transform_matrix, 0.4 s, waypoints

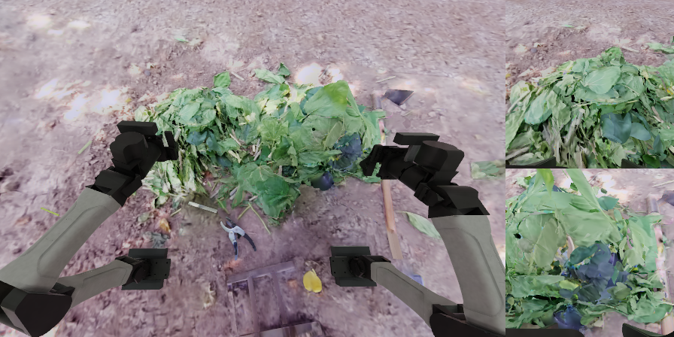R 341 -412 269, 73 -1 -68, -1 -100 0, 74. L 424 303 243, 86 -4 -50, -5 -100 -1, 74. Camera 133 7 838, 32 -2 -95, -1 -100 2
right matrix: 0.681 -0.011 0.733 0.341 -0.009 -1.000 -0.006 -0.412 0.733 -0.003 -0.681 0.269; gripper: 0.074
left matrix: 0.500 -0.048 0.865 0.424 -0.034 -0.999 -0.036 0.303 0.865 -0.012 -0.501 0.243; gripper: 0.074

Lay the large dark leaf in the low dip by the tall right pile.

left matrix: 0.485 -0.024 0.874 0.472 -0.058 -0.998 0.005 0.239 0.873 -0.053 -0.485 0.173
